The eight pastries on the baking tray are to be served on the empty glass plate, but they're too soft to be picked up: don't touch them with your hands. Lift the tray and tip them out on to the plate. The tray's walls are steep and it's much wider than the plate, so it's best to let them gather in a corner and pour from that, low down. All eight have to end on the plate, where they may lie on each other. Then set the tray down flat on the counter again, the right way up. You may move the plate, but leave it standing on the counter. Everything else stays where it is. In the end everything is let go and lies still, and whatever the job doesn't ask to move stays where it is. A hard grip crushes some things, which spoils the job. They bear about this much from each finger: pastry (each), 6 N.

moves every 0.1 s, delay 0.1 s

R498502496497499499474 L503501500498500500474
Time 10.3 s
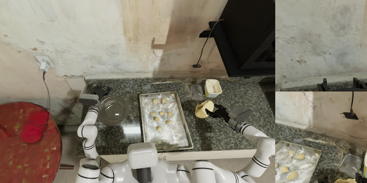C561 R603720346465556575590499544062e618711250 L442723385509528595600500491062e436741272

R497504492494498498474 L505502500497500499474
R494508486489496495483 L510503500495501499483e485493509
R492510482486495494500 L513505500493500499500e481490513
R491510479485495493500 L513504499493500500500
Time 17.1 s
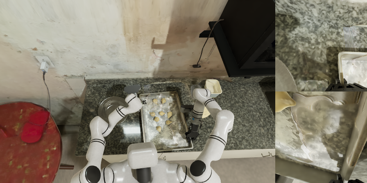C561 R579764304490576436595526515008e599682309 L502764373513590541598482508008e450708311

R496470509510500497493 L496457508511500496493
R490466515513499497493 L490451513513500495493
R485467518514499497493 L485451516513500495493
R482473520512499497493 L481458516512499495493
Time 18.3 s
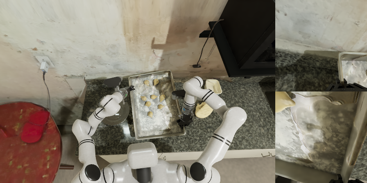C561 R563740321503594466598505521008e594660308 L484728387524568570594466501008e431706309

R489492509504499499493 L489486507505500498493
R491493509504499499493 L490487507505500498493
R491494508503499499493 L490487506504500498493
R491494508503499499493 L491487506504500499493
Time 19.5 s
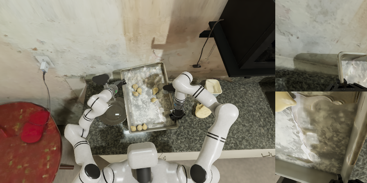C561 R553734329507597477597498523008e584656311 L473718393526558577592462497008e422707305

R493495507503499499493 L492490504504500499493
R493495506 L492490504503500499493
R494496506502499500493 L493490503503500499493
R494496506503500499493 L493490504504500499493
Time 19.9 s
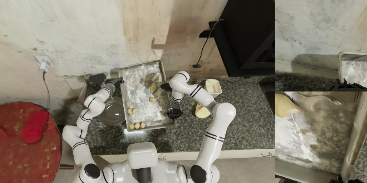C561 R550732332508598480597497524008e581655312 L470715394527556579592461497008e420707304

R494496506503500499493 L493491504504500499493
R493496506503499499493 L492491503503499499493
R494496506 L492491503503499499493
R493496506503499500493 L492490503504500499493
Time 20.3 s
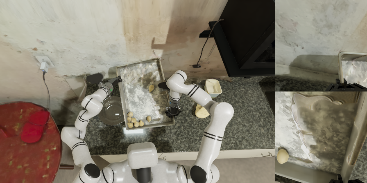C561 R548731334510598484597494524008e579654312 L467713395526553581591460496008e418708302

R494496506503500499493 L493490503504500499493
R494496506503500499493 L493491503503500499493
R494496506 L493491503503500499493
R494497506503499499493 L492491503504499499493
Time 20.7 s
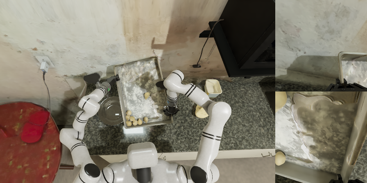C561 R546730336511599487597493524008e576654313 L464711396527550582591459495008e417708301

R494497506503499499493 L493492503504499499493
R494497506 L493492503503500499493
R493496506502499500493 L492491503503500499493
R494496506503499499493e493494498 L492491502504500499493
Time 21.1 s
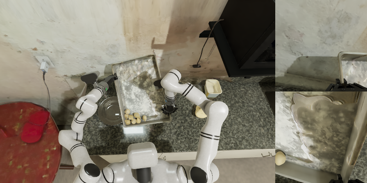C561 R543729338512599490597491525008e574653313 L461709397527547584591458495008e415709300

R494497506503499499493 L492492502504499499493
R493496506503500499493 L492492502504499499493
R492496507503500499493 L491491503504499499493
R492496508503499499493 L490490503504500499493
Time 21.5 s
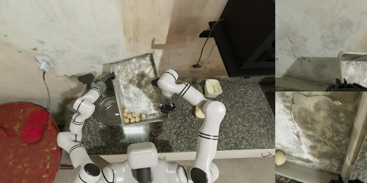C561 R540728341514599494596488525008e570652313 L457707398526543586590457494008e414710297

R492497508504499499493 L490491503504500499493
R493497507504499499493 L491492503504499498493e500506496
R495497506 L493494502503499499493e501505497
R496498505 L495495502
